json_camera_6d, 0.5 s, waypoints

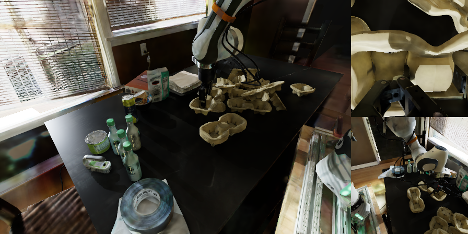R 140 -72 808, 6 82 58, -42 54 -73, 60. Camera 540, -4 -81 -58
{"arm": {"position": [0.140, -0.072, 0.808], "rotation": [0.908, 0.198, -0.370, -0.415, 0.543, -0.730], "gripper": 0.060}}

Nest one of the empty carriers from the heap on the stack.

{"arm": {"position": [0.196, -0.025, 0.731], "rotation": [0.593, 0.442, -0.673, -0.804, 0.370, -0.466], "gripper": 0.019}}
